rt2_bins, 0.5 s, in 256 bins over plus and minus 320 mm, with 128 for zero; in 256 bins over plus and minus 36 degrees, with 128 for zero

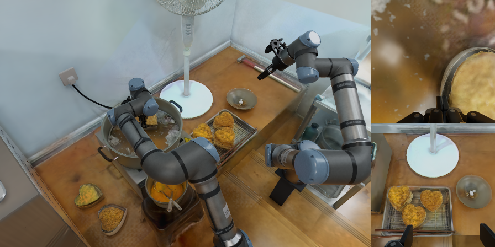R 373 -429 548, 49 -2 -87, 0 -100 3, 87. L 726 82 265, 0 0 -100, 63 -78 0, 4. Camera -78 540 1390, 45 -44 -78, -69 -72 0

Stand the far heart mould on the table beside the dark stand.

0 128 128 128 128 128 128 1 109 154 154 128 129 69 254
